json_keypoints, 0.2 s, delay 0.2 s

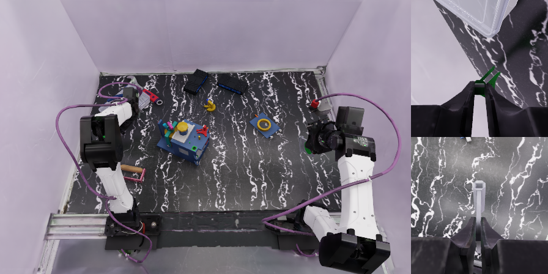R 228 -315 205, 62 17 -77, 26 -97 0, 5. L 371 445 64, 18 65 -74, -40 -64 -66, 11. Camera -178 29 962, 50 1 -87, -1 -100 -1
{"right": {"points": [153.9, -335.5, 296.6, 225.2, -303.5, 204.7, 231.6, -327.4, 204.7]}, "left": {"points": [349.9, 367.1, 153.2, 364.9, 435.0, 54.2, 377.4, 454.8, 74.5]}}

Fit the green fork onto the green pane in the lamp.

{"right": {"points": [153.8, -335.4, 296.5, 225.8, -305.8, 204.7, 231.0, -325.1, 204.7]}, "left": {"points": [350.8, 367.2, 160.0, 369.3, 439.6, 65.6, 377.0, 452.3, 79.0]}}
